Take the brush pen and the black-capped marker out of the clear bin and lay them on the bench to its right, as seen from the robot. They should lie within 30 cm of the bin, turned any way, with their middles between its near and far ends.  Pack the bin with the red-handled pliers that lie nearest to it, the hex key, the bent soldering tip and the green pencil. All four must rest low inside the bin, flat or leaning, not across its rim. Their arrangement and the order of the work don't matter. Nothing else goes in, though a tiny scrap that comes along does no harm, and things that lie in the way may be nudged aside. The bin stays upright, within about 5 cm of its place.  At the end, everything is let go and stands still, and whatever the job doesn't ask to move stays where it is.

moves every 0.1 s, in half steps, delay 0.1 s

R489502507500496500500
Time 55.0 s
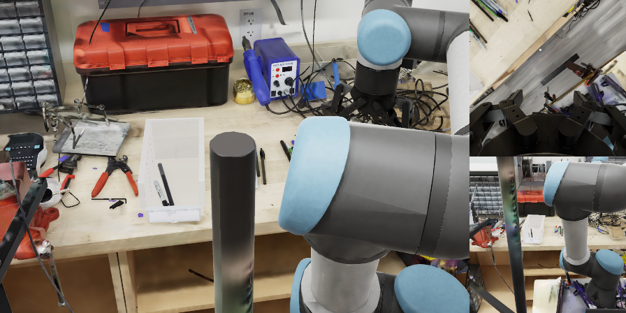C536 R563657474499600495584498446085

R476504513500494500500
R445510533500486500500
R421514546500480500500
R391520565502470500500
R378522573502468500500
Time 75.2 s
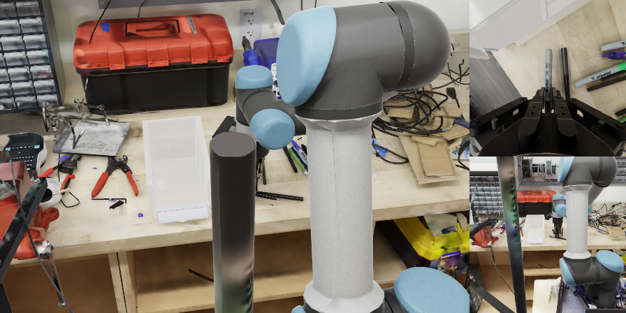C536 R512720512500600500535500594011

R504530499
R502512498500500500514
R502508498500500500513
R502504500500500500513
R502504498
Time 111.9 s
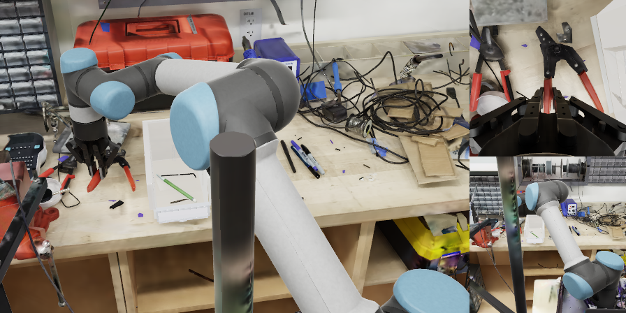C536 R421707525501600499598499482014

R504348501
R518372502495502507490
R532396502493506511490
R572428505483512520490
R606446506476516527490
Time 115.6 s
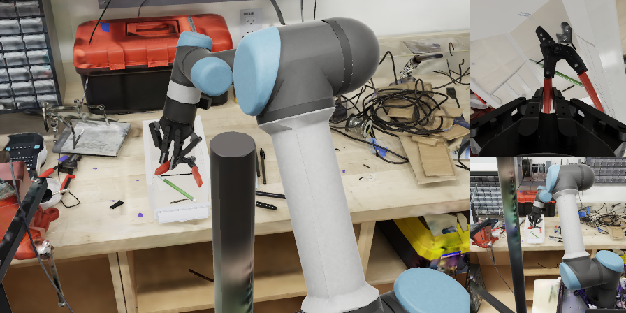C536 R462709526477594474593513464014

R499516496
R496508498500500500514
R496510498500500500509
R498508498498500500509
R500506498
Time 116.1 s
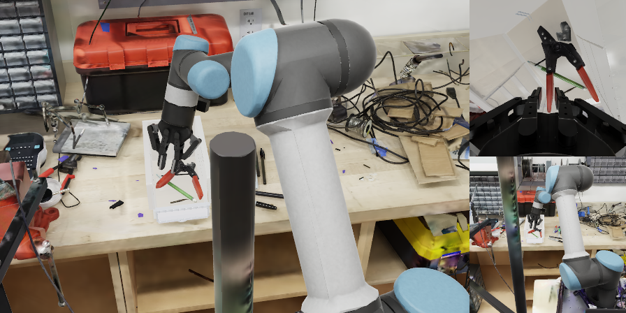C536 R462710526479594474593511465023

R498506498
R498504500
hold
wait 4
R500488500499500504500
R502474500497502510500
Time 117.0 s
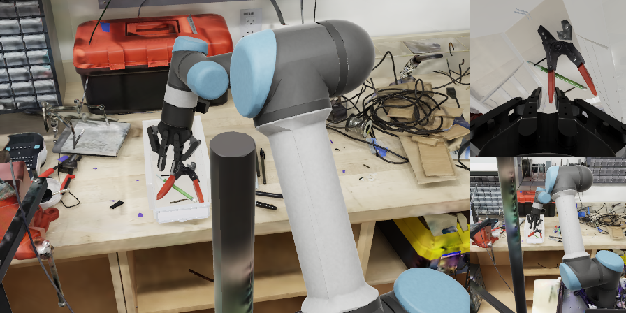C536 R462710526477594473593512464023

R502440500493504521500
R502414498492504531500
R502394500496502528500
R502392500502500518500
R504404499506492503540
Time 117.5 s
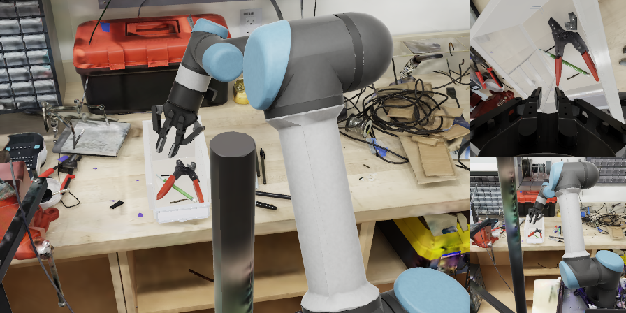C536 R461691526462587470589526463024

R509418495507484495540
R516432486518460482540
R521438480527440475540
R521442475540422473534
R523444475544418475521
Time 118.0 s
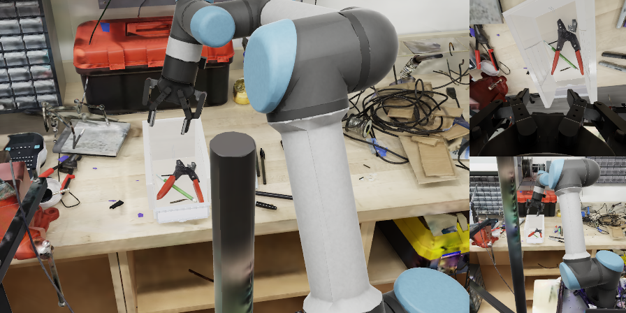C536 R465678522487596477599515506081

R519450476545424482508
R519454478540430487500
R512468485529452494500
R509476489518466498500
R503488494508486499500
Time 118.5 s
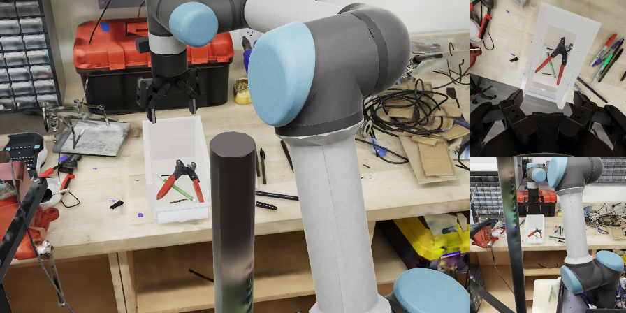C536 R468671519500600498588501547085

R502490496504494501500
R500494498
R500496498
R502496498
R502496498
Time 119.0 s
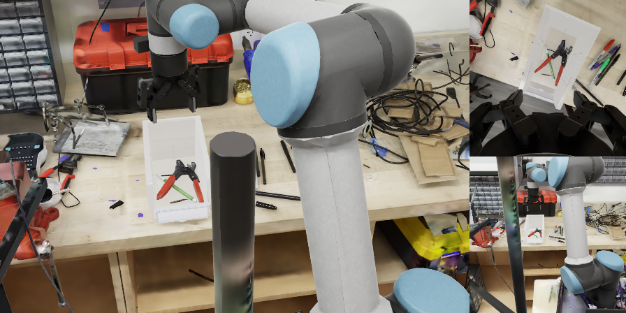C536 R468670518500600499587500549085

hold
hold
hold
hold
hold
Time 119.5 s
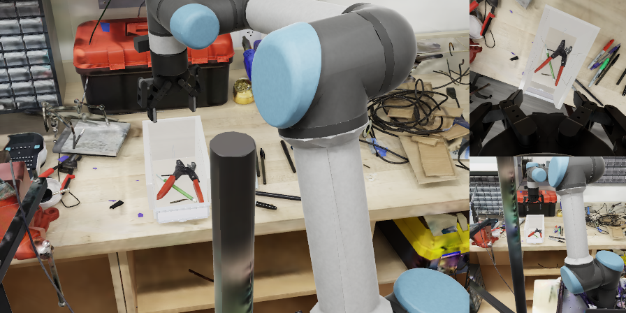C536 R469670518500600499587500549085

hold
hold
hold
hold
hold
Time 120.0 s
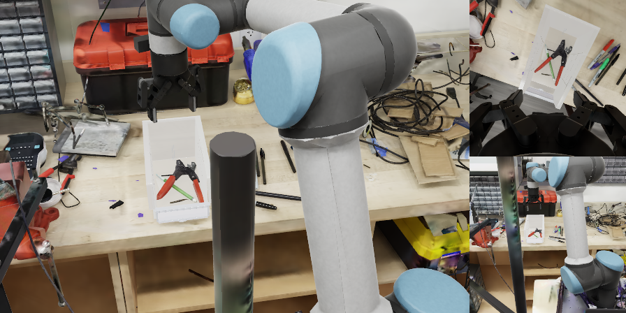C536 R469670518500600500587500549085

hold
hold
hold
hold
hold
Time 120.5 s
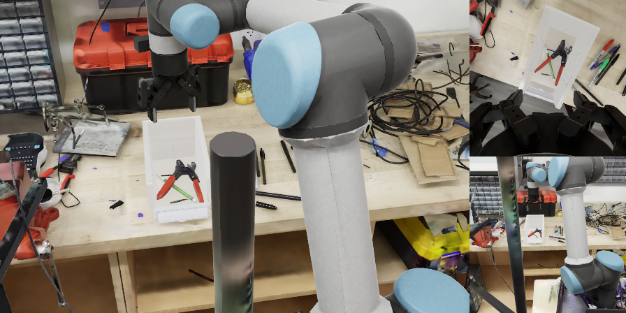C536 R469670518500600500587500549085

done
